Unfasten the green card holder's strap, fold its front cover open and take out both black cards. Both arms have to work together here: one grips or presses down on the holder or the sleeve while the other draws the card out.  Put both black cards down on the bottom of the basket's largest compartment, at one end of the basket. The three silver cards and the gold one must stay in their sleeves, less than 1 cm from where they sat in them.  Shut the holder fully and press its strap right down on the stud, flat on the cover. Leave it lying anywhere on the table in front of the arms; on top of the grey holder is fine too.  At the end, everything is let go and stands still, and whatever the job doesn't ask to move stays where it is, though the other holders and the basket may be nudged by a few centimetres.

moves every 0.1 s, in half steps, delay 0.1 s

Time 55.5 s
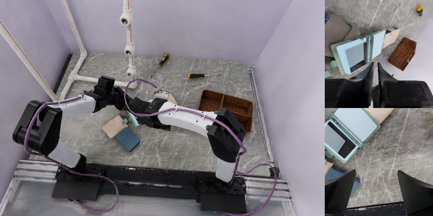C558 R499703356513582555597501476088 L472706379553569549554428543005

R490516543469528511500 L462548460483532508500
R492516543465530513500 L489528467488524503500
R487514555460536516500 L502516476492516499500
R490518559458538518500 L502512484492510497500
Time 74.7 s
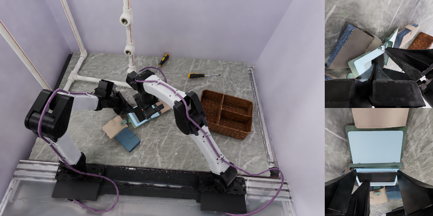C558 R482720378511599512553505415084 L470718378558572538560431540000

R517498510 L491512493495498506500
R517498510 L491512493495498506500
R517498510 L491512491495498506500
R517498510 L493512493495498506500
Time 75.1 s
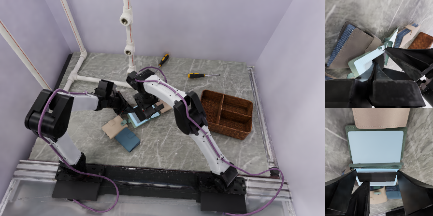C558 R482720378510599512554505416084 L470718378558572538560431540000

R517498510 L493512493495498506500
R517498508 L493512493495498506500
R515498508 L492512495495498506500
R515498508 L492512495495498506500
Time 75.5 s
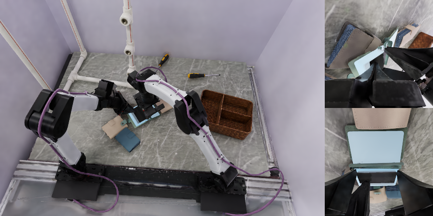C558 R483720378508599511554505416084 L470718378558572538560431540000

R515496508 L490512495495498506500
R515496508 L490510495495498506500
R513498507 L490512495495498506500
R513496507 L490512495495498506500
R511496509 L490512495495498506500
R511498507 L490512495495498506500
R511498507 L490512495495498506500
R509498507 L490512495495498506500
R509498507 L490512495495498506500
R509498507 L490512495495498506500
R509498507 L490512495495498506500
R507498507 L490512495495498506500
R508498505 L491512493495498506500
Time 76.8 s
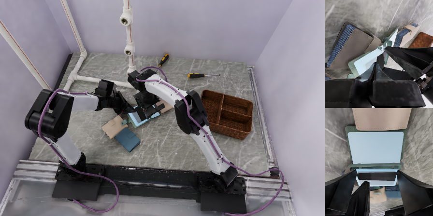C558 R483720379508599511554505416084 L470718378558572538560431540000

R506498505 L490512495495498506500
R504498502 L491512493495498506500
R504498502 L491512493495498506500
R504498502 L491512493495498506500
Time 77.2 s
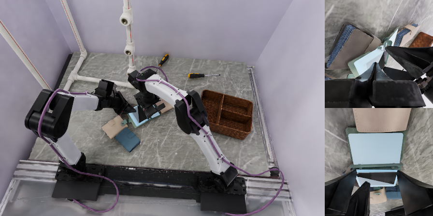C558 R483720379509599512554505416084 L470718378558572538560431540000

L491512493495498506500
L491512493495498506500
L491512493495498506500
L491512493495498506500
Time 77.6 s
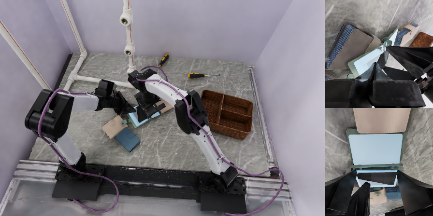C558 R484720379510599513554505416084 L471718378558572538560431540000

L491512493495498506500
L491512493495498506500
R492500495 L491512493495498506500
R489500493 L491512493495498506500
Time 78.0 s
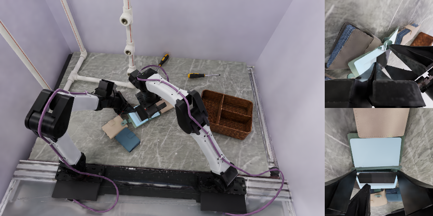C558 R486720380512598514553505416084 L471718378558572538560431540000

R487502493 L491512493495498506500
R487502493 L491512493495498506500
R492500495 L491512493495498506500
R498500500 L490510495495498506500
L491512493495498506500
R504500502 L491512493495498506500
R508498505 L490512495495498506500
R508498505 L491512493495498506500
R508498505 L491512493495498506500
R506500505 L491512493495498506500
R504500502 L491512493495498506500
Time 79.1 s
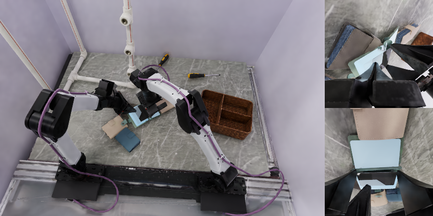C558 R486720381511598513553505415084 L471718378558572538560431540000

R504500502 L491512493495498506500
L491512493495498506500
L489512493495498506500
L491512493495498506500
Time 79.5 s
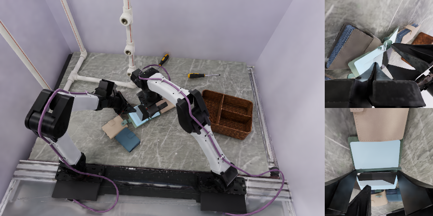C558 R487720381511599513552505415084 L471718378558572538560431540000

L489512493495498506500
R496500498 L489512493496498504500
R496500498 L489512493496498504500
R496498498 L491512493496500504500
R496500498 L491512491496500504500
R496498498 L491512491496500504500
R496498498500498502514 L491512491496500504500
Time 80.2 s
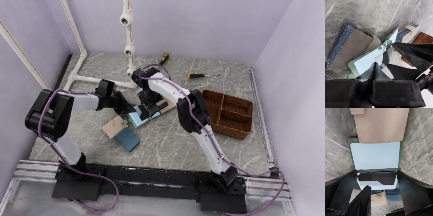C558 R487720382510599513553505415084 L471718378558572538560431540000

R496500498500498502505 L493512491496500504500
R496498498 L493512491496500504500
R489500493 L493512491
R477500484 L491512493
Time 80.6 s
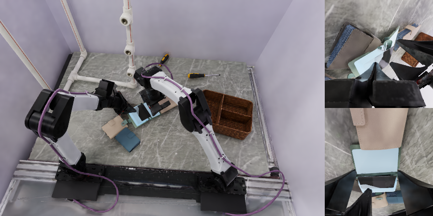C558 R490720383512598513552505415088 L471718378557573538560431540000

R477500484 L491512493
R479502484 L491512493
R479504486 L493512491
R483504488 L493512491
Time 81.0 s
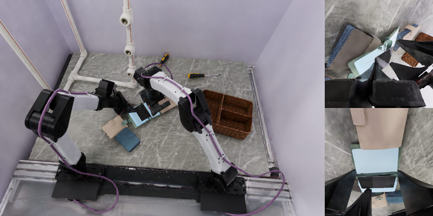C558 R490720383512598513552505415088 L471718378557573538560431540000

R489506493 L493512491
R494506499 L493512493
R496506500 L491512493
R496506500500502502490 L493510493
